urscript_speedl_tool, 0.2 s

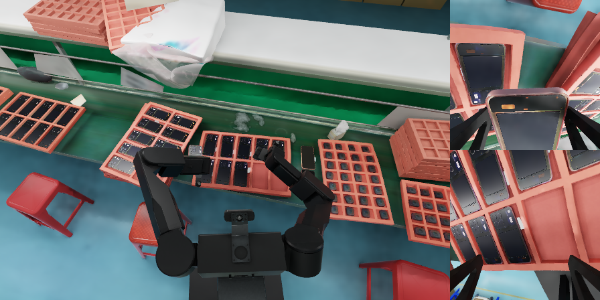R 183 1148 665, -26 93 28, 84 36 -42, 97. L -178 1166 635, -31 90 29, -95 -31 -7, 77. Camera 1312, -1 84 54, 100 2 0

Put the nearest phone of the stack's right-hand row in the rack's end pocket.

speedl(in_tool([-0.049, -0.119, 0.019, 0.16, -0.01, 0.14]), a=5) # right
rq_move(3) # right
speedl(in_tool([-0.007, -0.090, -0.015, 0.00, -0.10, 0.43]), a=5) # left
rq_move(163) # left
